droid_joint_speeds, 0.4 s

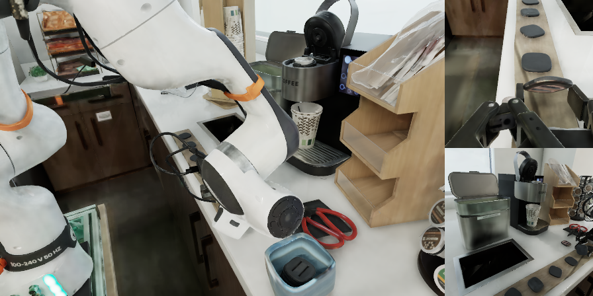R joints -51 22 24 -136 52 108 25, 413 20 36, 3 91 -41, 100 -4 -1, 49. Camera 206 -551 478, 32 81 -49, 91 -42 -9

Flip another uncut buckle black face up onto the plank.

[0.00, 0.01, 0.00, 0.00, 0.00, 0.00, 0.00, 0.27]
